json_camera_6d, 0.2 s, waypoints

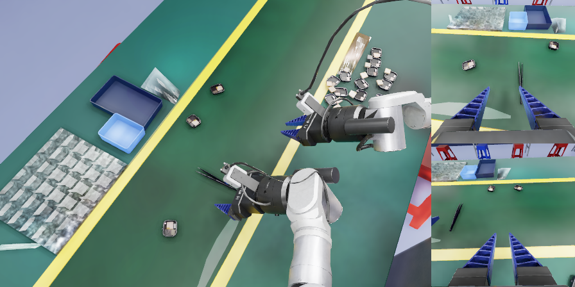R 201 -45 986, -68 -2 73, 50 -75 44, 31. L 19 135 925, -71 6 70, 39 -80 46, 69. Camera 925, 0 -51 -86
{"right": {"position": [0.201, -0.045, 0.986], "rotation": [-0.536, -0.666, -0.519, 0.500, -0.746, 0.440], "gripper": 0.031}, "left": {"position": [0.019, 0.135, 0.925], "rotation": [-0.588, -0.602, -0.540, 0.392, -0.796, 0.461], "gripper": 0.069}}

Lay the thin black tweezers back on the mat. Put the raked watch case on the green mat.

{"right": {"position": [0.193, -0.034, 0.981], "rotation": [-0.536, -0.665, -0.520, 0.498, -0.746, 0.442], "gripper": 0.030}, "left": {"position": [-0.008, 0.143, 0.911], "rotation": [-0.608, -0.569, -0.553, 0.337, -0.816, 0.470], "gripper": 0.070}}
